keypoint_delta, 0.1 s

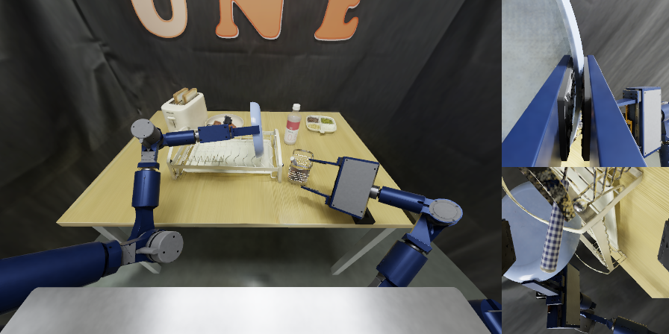R 198 406 392, -73 28 63, -24 75 -61, 86. L 16 298 488, 98 0 22, 18 -57 -80, 4. Base. Head 0 44. Camera 512, 1 69 72, 100 -1 0

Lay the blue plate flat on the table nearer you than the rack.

R500500500500500500500500500 L505488500500509504501504497 B500500500 E500500
